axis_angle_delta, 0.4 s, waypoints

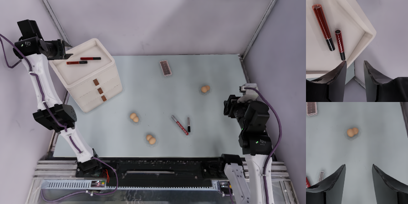R 240 -312 253, 95 1 -31, 1 -100 0, 42. L 458 414 352, 71 2 -70, 70 0 71, 27. Camera -175 7 949, 51 3 -86, 1 -100 -2

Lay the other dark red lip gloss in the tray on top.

right position: 0.0 0.0 0.0; rotation: 0.10 0.82 0.56 0.6; gripper: 4.2
left position: 0.1 0.1 -1.6; rotation: -0.25 0.96 0.11 3.5; gripper: 2.7
